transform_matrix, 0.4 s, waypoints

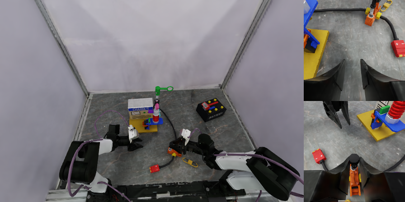R 220 -55 103, 41 89 -20, 91 -42 -1, 20. L 259 126 59, 13 -94 -32, -99 -14 2, 36. Camera -123 67 893, 65 -2 -76, -5 -100 -2
right matrix: 0.087 0.910 0.406 0.220 0.176 -0.415 0.893 -0.055 0.981 -0.006 -0.196 0.103; gripper: 0.020
left matrix: 0.062 -0.990 0.128 0.259 -0.312 -0.141 -0.940 0.126 0.948 0.018 -0.317 0.059; gripper: 0.036

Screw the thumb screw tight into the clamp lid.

right matrix: 0.078 0.912 0.404 0.219 0.170 -0.411 0.895 -0.053 0.982 -0.001 -0.187 0.094; gripper: 0.000
left matrix: 0.060 -0.990 0.129 0.259 -0.312 -0.141 -0.940 0.126 0.948 0.016 -0.317 0.059
